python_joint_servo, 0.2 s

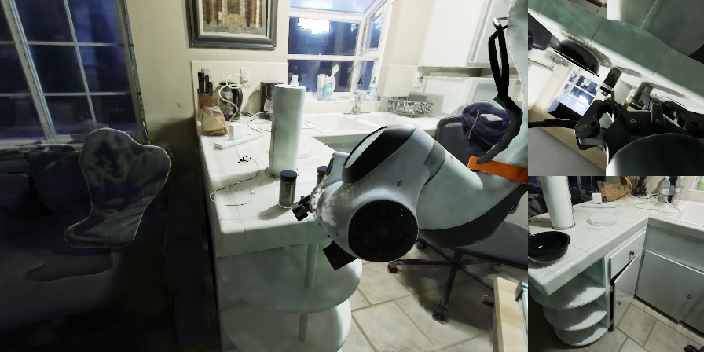R joints 8 9 25 -136 -84 106 110, 538 79 383, 59 -73 -34, 56 67 -48, 64. Camera 299 581 657, 57 -72 -40, -78 -63 2
arm.servo_j([0.133, 0.153, 0.440, -2.369, -1.473, 1.853, 1.922])
arm.gripper.move(0.064)

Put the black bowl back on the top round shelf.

arm.servo_j([0.109, 0.026, 0.438, -2.468, -1.374, 1.910, 1.623])
